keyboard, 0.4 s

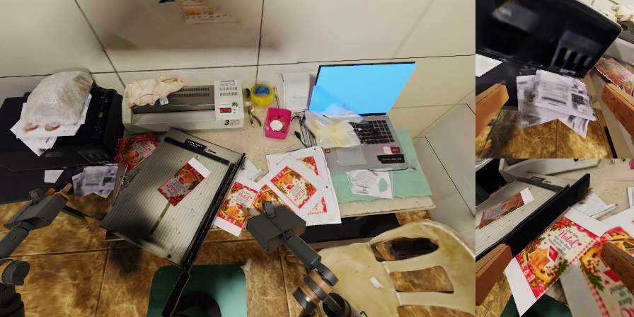R 59 692 212, -51 49 70, 86 30 42, 72. L -619 721 282, 2 39 92, 94 -32 12, 72. Camera 793, 0 87 49, 100 0 0

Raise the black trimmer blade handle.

R> a120 f11 s112 k20 q17 j22
